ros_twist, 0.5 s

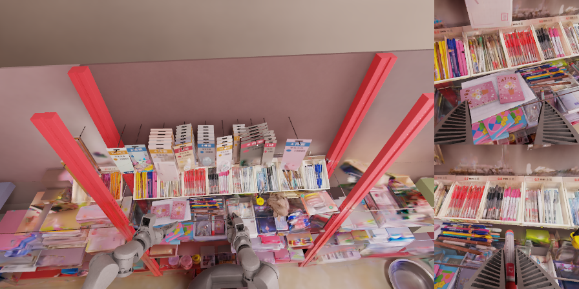R 495 -27 318, 87 13 -48, 14 -99 0, 16. L 460 301 377, 72 -20 -67, -27 -96 0, 118. Camera -50 49 1421, 69 -2 -72, -5 -100 -2

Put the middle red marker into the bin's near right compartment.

right_twist: {linear: {x: -0.094, y: 0.051, z: -0.005}, angular: {x: 0.02, y: -0.09, z: 0.16}}
right_gripper: {position: 0.001}
left_twist: {linear: {x: 0.000, y: 0.000, z: 0.000}, angular: {x: 0.00, y: 0.00, z: 0.00}}
left_gripper: {position: 0.119}
